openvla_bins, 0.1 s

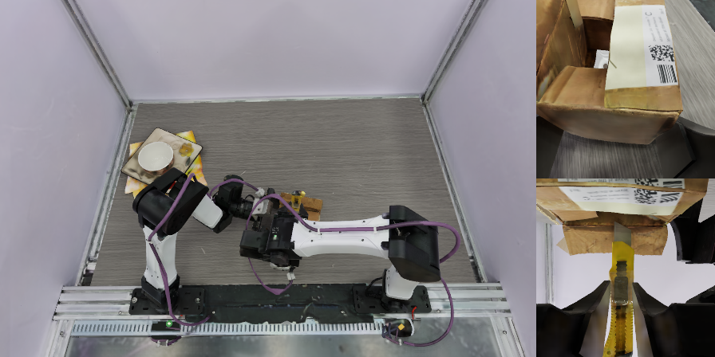R 73 81 875, 20 -27 94, -97 -16 16, 24. L 47 133 990, 97 24 3, -21 89 -40, 81. Camera 956, -3 -51 -86

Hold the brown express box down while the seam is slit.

128 129 129 128 128 129 0 128 128 128 128 128 128 207
